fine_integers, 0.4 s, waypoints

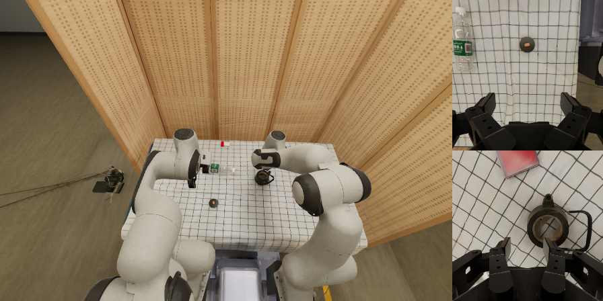R 569 -105 138, 12 9 -99, -81 -56 -15, 44. L 338 254 332, 4 1 -100, -100 -2 -4, 85. Camera -127 75 1153, 62 4 -79, 7 -100 0
56902,-10499,13812,-26611,13979,-1030,4409,33781,25355,33197,-22203,21740,-341,8490

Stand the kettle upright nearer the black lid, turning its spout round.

58011,-9895,11679,-26629,13964,-1064,4426,33781,25355,33197,-22203,21740,-341,8490
